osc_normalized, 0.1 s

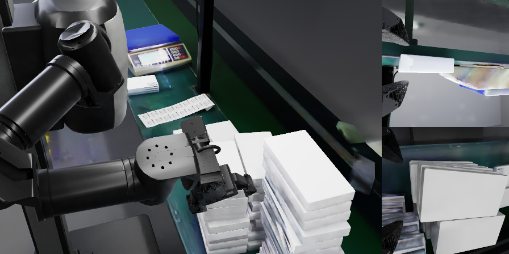R 248 -386 227, 38 39 -84, 93 -17 34, 92. L 110 567 16, 89 46 -9, 8 3 100, 59. Camera -41 -1039 926, 25 79 -57, 95 -30 0

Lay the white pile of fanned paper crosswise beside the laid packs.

[0.000, 0.000, 0.000, 0.000, 0.000, 0.000, -0.99, 0.025, 0.016, -0.006, -0.001, -0.008, 0.001, -0.17]
